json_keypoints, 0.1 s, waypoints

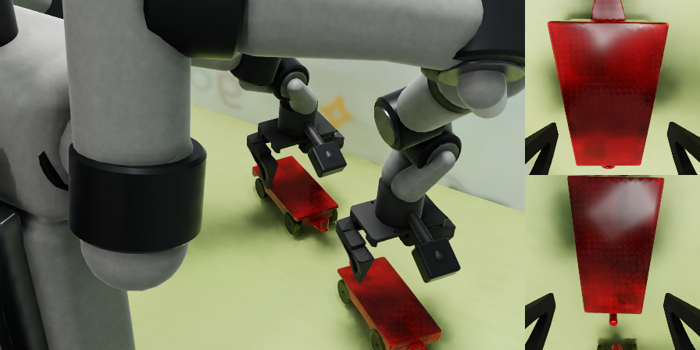R 367 -214 96, 4 4 -100, -80 60 -1, 89. L 511 10 68, 2 6 -100, -86 52 2, 89. Camera -364 -460 792, 69 42 -59, 52 -86 0
{"right": {"points": [362.0, -218.4, 216.0, 410.8, -246.4, 96.9, 323.7, -181.3, 95.5]}, "left": {"points": [508.4, 2.9, 187.9, 464.0, 38.5, 69.1, 557.4, -17.8, 67.3]}}

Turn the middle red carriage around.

{"right": {"points": [363.4, -217.7, 216.3, 411.0, -246.9, 96.8, 323.4, -181.2, 96.0]}, "left": {"points": [506.6, -0.4, 154.2, 463.6, 34.9, 34.5, 557.0, -23.1, 34.3]}}
